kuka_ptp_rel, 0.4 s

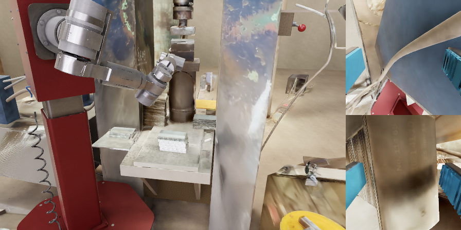R joints 158 -109 23 35 -108 51 -93, 453 122 157, 21 63 -75, 61 51 61, 72. L joints -46 19 121 122 29 137 -120, 255 454 475, 55 -4 -83, 47 -81 35, 74. Camera -160 -951 550, 52 77 -37, 83 -56 0

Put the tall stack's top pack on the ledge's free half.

R: PTP_REL {A1 1.87, A2 -2.63, A3 -0.03, A4 -4.80, A5 1.34, A6 1.14, A7 -1.38}
R: GRIP(73.6)
